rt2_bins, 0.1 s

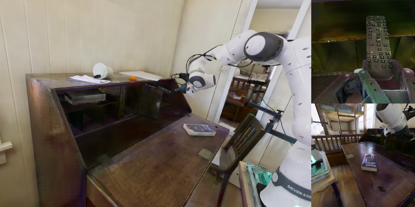R 643 -511 164, 83 -24 -50, -30 -95 -3, 42. Camera 349 594 448, 32 -89 -33, -91 -39 16

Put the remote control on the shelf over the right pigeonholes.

0 139 126 127 128 129 128 250
